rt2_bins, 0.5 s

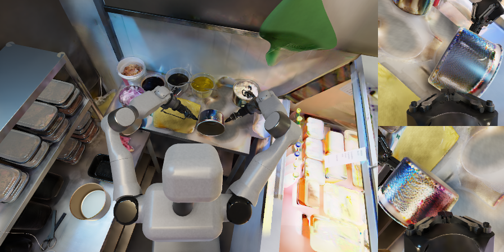R 549 -257 92, -2 64 -77, 51 -65 -56, 0. L 568 -86 92, -12 -70 -71, -86 -29 42, 0. Camera -148 -21 1243, 50 -1 -86, -2 -100 0

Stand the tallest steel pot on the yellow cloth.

0 125 113 148 128 128 128 255 128 143 148 128 128 128 255
